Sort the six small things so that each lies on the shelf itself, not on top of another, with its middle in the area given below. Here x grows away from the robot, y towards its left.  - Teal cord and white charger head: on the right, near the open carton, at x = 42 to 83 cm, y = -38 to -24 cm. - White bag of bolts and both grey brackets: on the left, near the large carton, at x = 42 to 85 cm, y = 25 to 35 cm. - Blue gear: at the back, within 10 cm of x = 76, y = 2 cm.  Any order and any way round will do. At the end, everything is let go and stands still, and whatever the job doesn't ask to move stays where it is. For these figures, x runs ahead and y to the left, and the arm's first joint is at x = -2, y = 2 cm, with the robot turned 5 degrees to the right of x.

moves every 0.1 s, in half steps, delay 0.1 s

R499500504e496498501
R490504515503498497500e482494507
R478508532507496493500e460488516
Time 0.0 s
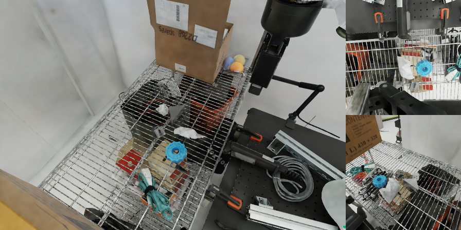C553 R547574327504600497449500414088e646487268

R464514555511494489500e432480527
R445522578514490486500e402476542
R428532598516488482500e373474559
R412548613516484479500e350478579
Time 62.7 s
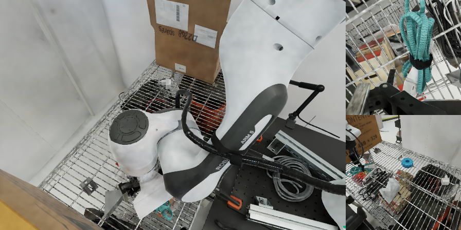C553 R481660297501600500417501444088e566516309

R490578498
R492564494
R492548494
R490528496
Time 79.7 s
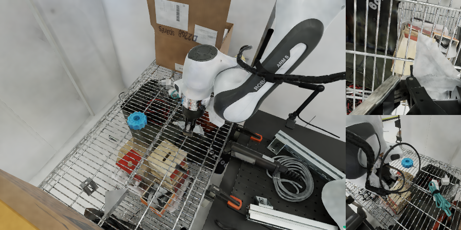C553 R517658350500600500470500405036e593508331

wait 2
R497504500
R497502500
R496502501
R496502501
R496502501
R496502501
R496502501
R496502501
R496502501
R496502501
R496502501
R497502500
R497504500
R497504500
hold
R490492481
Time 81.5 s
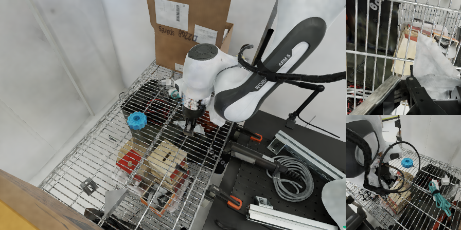C553 R517658349500600500470500404036e593507330

R484480460
R460476413499500501490
R445476372496502501490
R436480339493502501490
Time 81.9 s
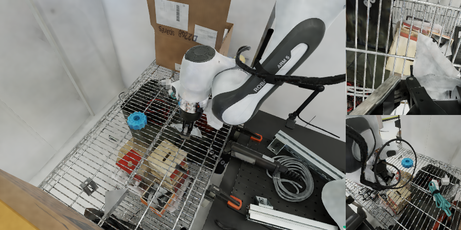C553 R511656341498600498471497404036e591507328

R433484322493502501490
R435490321493502501490
R436494322493502501490
R430498325491502503490
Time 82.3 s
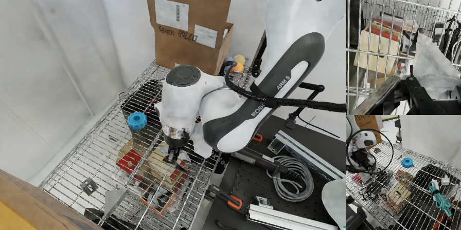C553 R500655313497600494472493404036e583508322

R423500329490504504490
R417512335490504504490
R415522338490504504490
R431546375493504504490
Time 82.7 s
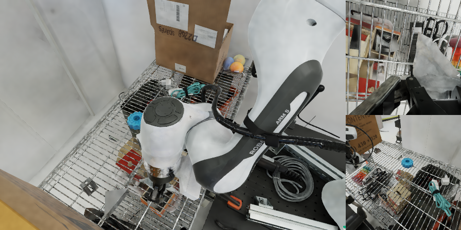C553 R489654287496599489472488405036e574511315

R447566412496504501490
R468570459
R480566486
R486546503
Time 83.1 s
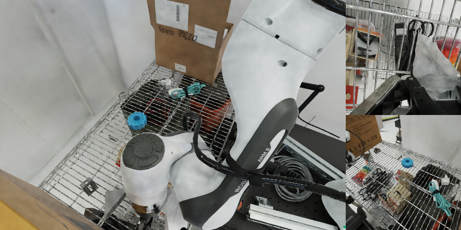C553 R484663274497599487471486405036e566517311

R489526508501502507490
R490512507501502507540
R490504504503500506540
R491500503503500506540
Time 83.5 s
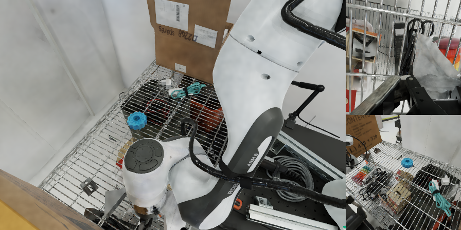C553 R484666275496599486471486406045e563521311

R493500501504500504540
R494500503504500504533
R496502504504500504523
R497502506503500503513
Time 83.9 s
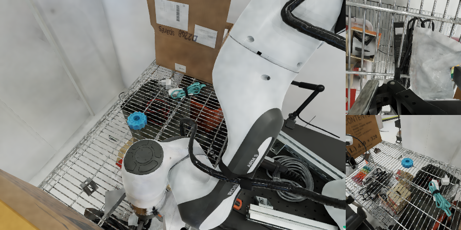C553 R483666274495599487471486405084e563521311

R499500504
hold
hold
hold
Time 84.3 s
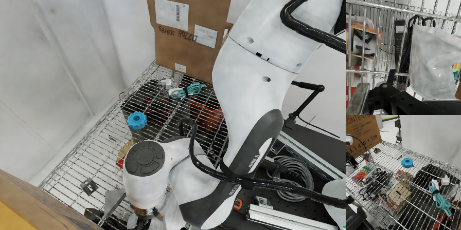C553 R482666275495599488471487405089e563521311

hold
R508478503
R513456504
R524414522
R538378539
R560360576506500494500
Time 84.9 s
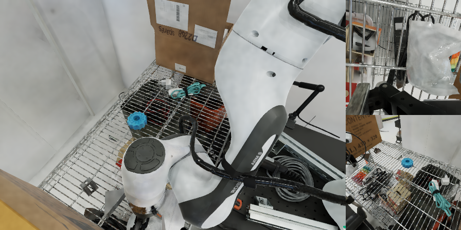C553 R481660276492599487470485406089e568516311

R578356606514498489500
R589376623519498485500
R594398623520496483500
R584428597516496485500
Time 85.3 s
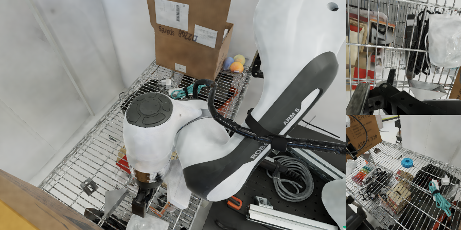C553 R487641293494600495469493405089e580504312

R571448573513496487500
R555470536506496489500
R542484512502496490500
R534490498497496491500
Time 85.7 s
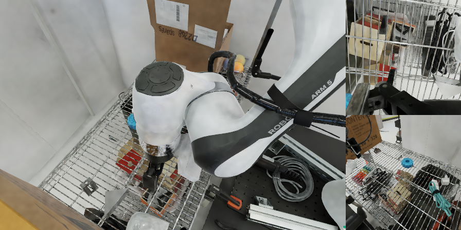C553 R492635303497600501468500405089e587498310

R530494493497496491500
R527494493496496493500
R526494495497496494500
R521492496499496496500
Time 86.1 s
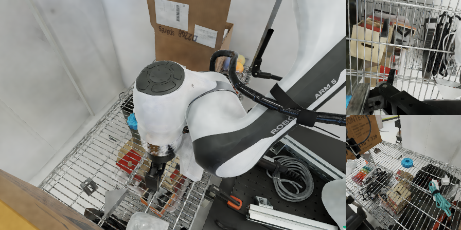C553 R494635302499600500469500405089e588498309

R516494499
R508496500
hold
hold
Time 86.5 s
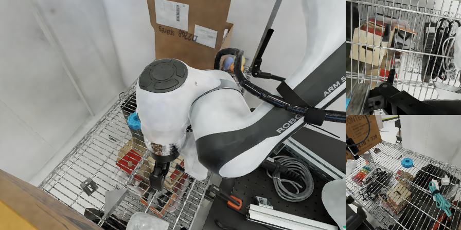C553 R496634302500600500470500404089e589497309

hold
hold
hold
hold
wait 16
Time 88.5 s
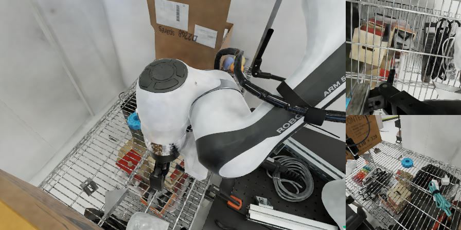C553 R496635302500600500470500405089e589497309

hold
hold
hold
hold
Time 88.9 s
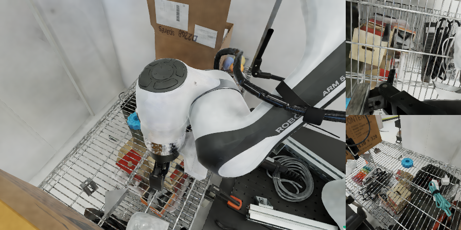C553 R495635302500600500470500405089e589497309

done
